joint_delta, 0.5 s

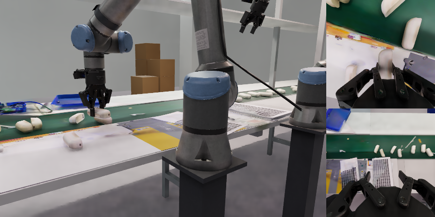R joints -71 -55 -113 -77 82 15, 376 -359 415, 45 0 -89, 2 -100 1, 87. L joints -59 -99 -122 -49 90 14, 464 429 72, -1 1 -100, 28 -96 -1, 39. Camera -425 738 275, 80 -56 -20, -58 -82 0

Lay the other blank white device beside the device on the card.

R500500500500500500501 L641575407519500769461
